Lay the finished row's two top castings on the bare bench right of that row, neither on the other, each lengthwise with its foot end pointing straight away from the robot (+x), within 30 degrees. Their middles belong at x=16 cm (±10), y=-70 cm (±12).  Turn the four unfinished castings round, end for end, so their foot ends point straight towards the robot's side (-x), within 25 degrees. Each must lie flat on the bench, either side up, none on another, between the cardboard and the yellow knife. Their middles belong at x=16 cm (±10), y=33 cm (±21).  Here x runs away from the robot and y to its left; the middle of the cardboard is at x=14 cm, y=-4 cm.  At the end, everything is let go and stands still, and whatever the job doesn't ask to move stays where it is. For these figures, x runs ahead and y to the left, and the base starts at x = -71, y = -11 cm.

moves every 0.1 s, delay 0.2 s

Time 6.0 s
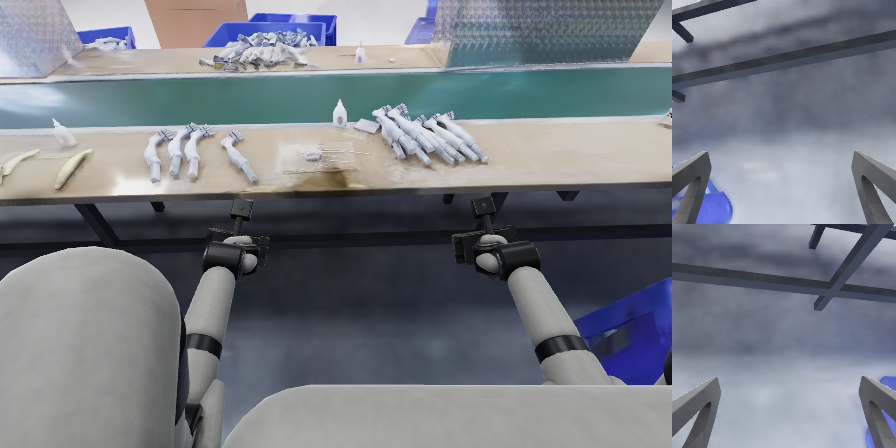C546 R580652387513565575597478502089e569600269 L434654386485567573597524499090e448600270

R498499500e499498500 Le500498500
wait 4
R500492500e500492500 L500492500e500492500
R500485500e500485500 L500485500e500485500
R499480500e500480500 L500480500e500480500
R500478500e500478500 L500479500e500478500
R500478500e500478500 L500478500e500478500
R500478500e500478500 L500478500e500478500
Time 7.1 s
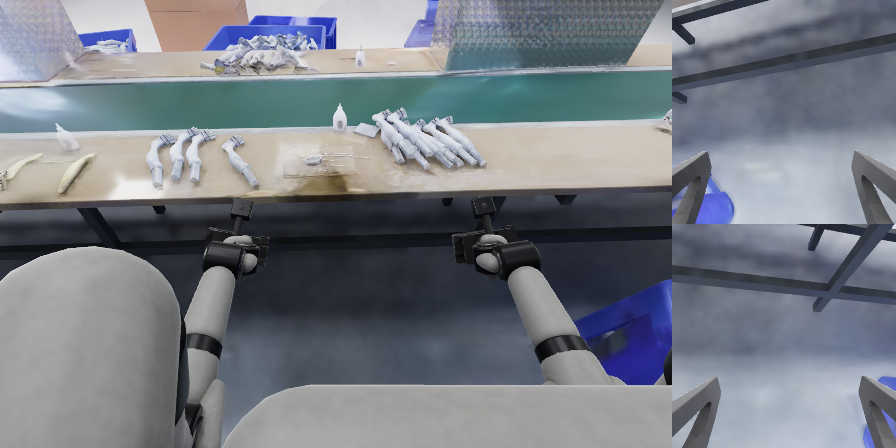C546 R587654386513565575597478502089e576603268 L441656385485567573597524499090e455602268

R500478501e500478500 L500479500e500478500
R500478501e500478500 L500479499e500478500
R500478500e500478500 L500478500e500478500
R500479499e500478500 L500478500e500478500
R500479499e500478500 L500478500e500478500
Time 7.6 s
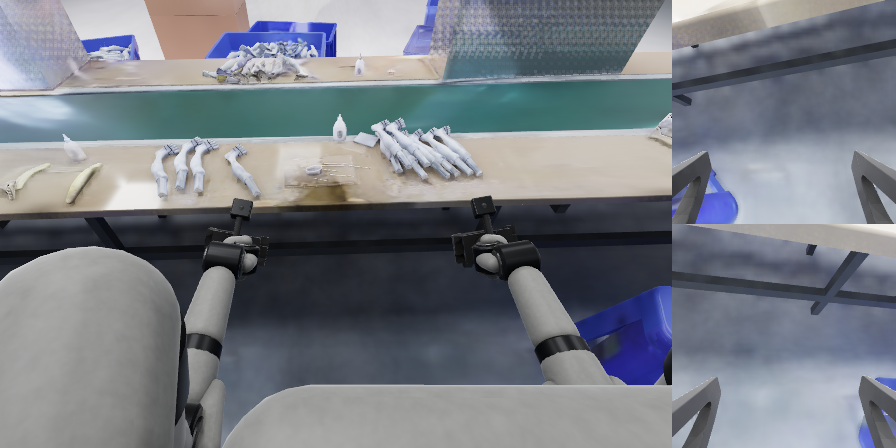C546 R589650384513565575597478503089e579599266 L444652383484567573597524499090e458598266

R500478500e500477500 L500479500e500478500
R500478500e500477500 L500478500e500478500
R500478500e499478500 L500478500e500478500
R500478500e499478500 L500479499e500478500
R499478500e500478500 L500479499e500478500
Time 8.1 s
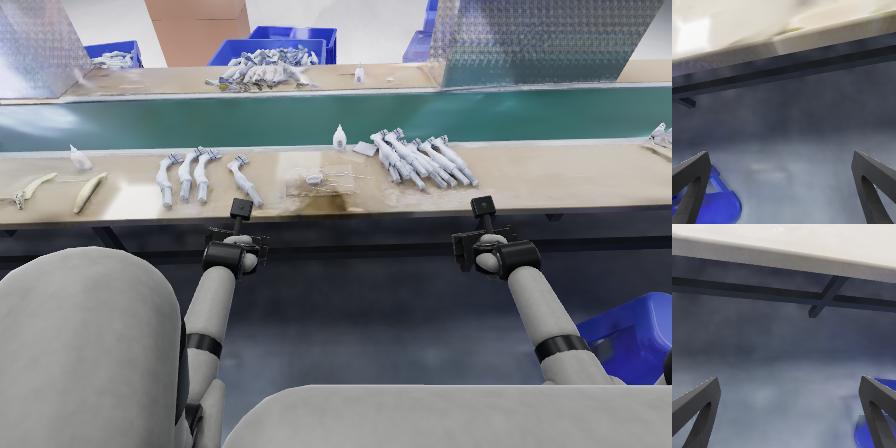C546 R587653385513565575597478503089e578602267 L442655383484567573597524499090e456601267

R499478500e500477500 L500478500e500478500
R500478500e500478500 L500478500e500478500
R501478500e500478500 L500478500e500478500
R500478500e500478500 L500478500e500478500
R500478500e500478500 L500478500e500478500
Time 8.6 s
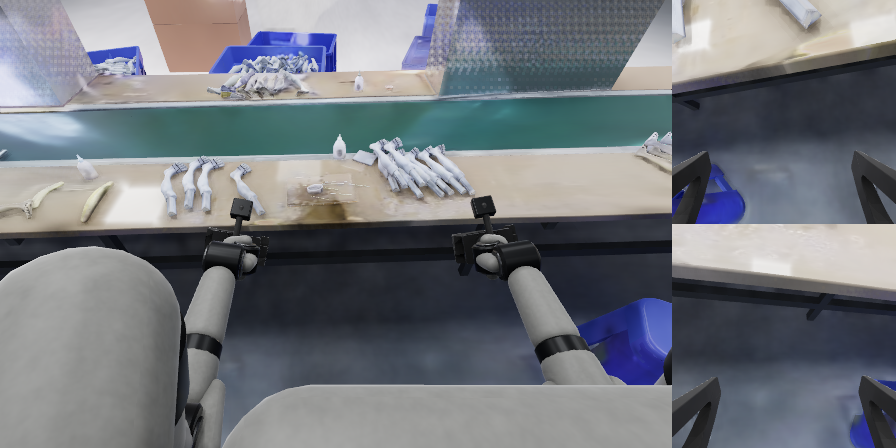C546 R587652388513565575597478502089e576601270 L442654387485567573597524498090e455601271

R500482500e500481500 L500482500e500481500
R500489500e500488500 L500489500e500488500
R500496500e499493500 L500496499e500493500
Re499495500 Le501495500
Re499495500 Le501495500
